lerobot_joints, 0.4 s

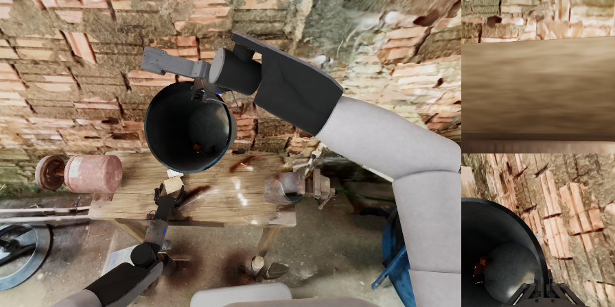R joints 101 7 -85 -65 45 58 21, 625 104 396, 66 32 -68, 75 -34 57, 6. L joints -21 50 70 -80 126 31 -23, 512 234 26, 96 -20 -17, 21 98 0, 70. Camera 119 54 837, 54 -5 -84, -9 -100 0
{"right_j1.pos": 100.8, "right_j2.pos": 7.4, "right_j3.pos": -85.5, "right_j4.pos": -65.3, "right_j5.pos": 45.3, "right_j6.pos": 57.6, "right_j7.pos": 21.1, "right_grip.pos": 8, "left_j1.pos": -20.9, "left_j2.pos": 49.7, "left_j3.pos": 70.2, "left_j4.pos": -79.8, "left_j5.pos": 125.8, "left_j6.pos": 30.7, "left_j7.pos": -23.2, "left_grip.pos": 100}

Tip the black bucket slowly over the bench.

{"right_j1.pos": 100.9, "right_j2.pos": 13.8, "right_j3.pos": -93.1, "right_j4.pos": -65.1, "right_j5.pos": 61.1, "right_j6.pos": 53.8, "right_j7.pos": 20.9, "right_grip.pos": 0, "left_j1.pos": -20.9, "left_j2.pos": 49.7, "left_j3.pos": 70.2, "left_j4.pos": -79.8, "left_j5.pos": 125.8, "left_j6.pos": 30.7, "left_j7.pos": -23.2, "left_grip.pos": 100}
